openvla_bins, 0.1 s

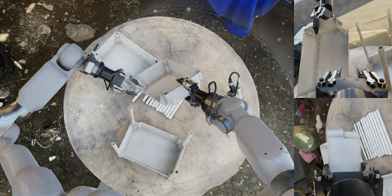R 128 -41 1025, -45 -31 84, 38 78 49, 69. L -32 -29 1076, 86 44 28, -47 88 6, 36. Camera 1275, 0 -35 -94

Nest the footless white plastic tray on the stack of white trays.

128 128 128 128 128 128 157 130 128 128 128 128 129 107
